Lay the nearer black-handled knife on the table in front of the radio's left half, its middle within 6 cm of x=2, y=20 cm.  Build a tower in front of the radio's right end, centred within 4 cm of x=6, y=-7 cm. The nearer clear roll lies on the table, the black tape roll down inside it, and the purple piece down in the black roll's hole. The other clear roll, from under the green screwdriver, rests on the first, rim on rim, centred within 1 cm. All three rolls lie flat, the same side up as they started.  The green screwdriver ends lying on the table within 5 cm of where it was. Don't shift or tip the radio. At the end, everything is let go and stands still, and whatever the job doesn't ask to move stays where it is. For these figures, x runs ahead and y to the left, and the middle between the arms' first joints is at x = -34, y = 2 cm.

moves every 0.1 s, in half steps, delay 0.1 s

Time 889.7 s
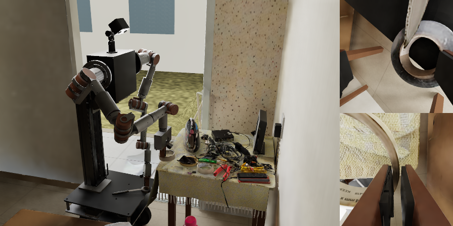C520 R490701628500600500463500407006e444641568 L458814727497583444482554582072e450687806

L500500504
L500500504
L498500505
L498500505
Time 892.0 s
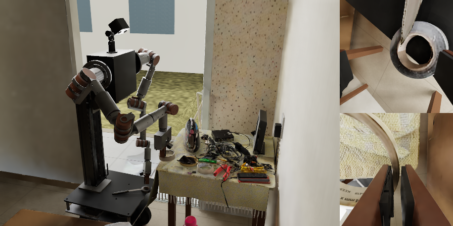C520 R490701628500600500463500407006e444641568 L458811729497583444481554582072e447688814

L500502489497502503500e515502490
L504502482497502503500e522502483
L506502481497502503500e525500480
L507500478494502502500e525500480
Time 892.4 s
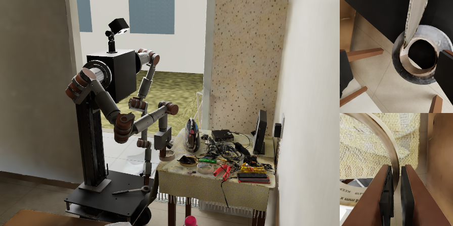C520 R490701628500600500463500407006e444641568 L457812727494582443480555581072e451688812

L506500481494500502500e525500480
L506500483e522500483
L506500487499500503500e518500485
L504500492e512500491
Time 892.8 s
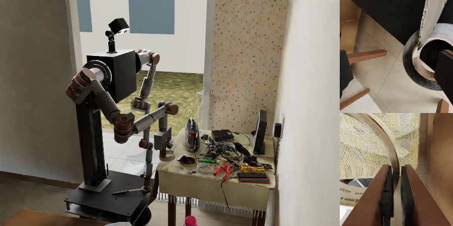C520 R490701628500600500463500407006e444641568 L458812723492580441480557580072e455688809

L505500496e502500495
hold
hold
hold
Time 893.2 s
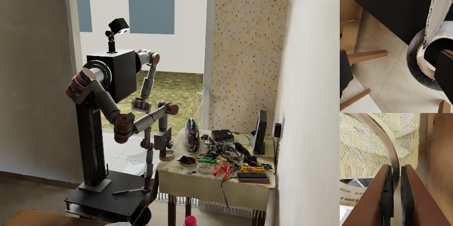C520 R490701628500600500463500407006e444641568 L459812723492580440480557579072e457688807

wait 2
L500504500
L500504500
L500504500
L500504500
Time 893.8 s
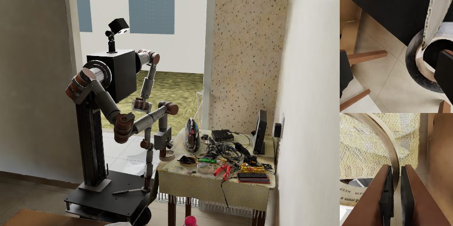C520 R490701628500600500463500407006e444641568 L459813722492580440480557580072e458688807

hold
L500502500
L500504500
hold
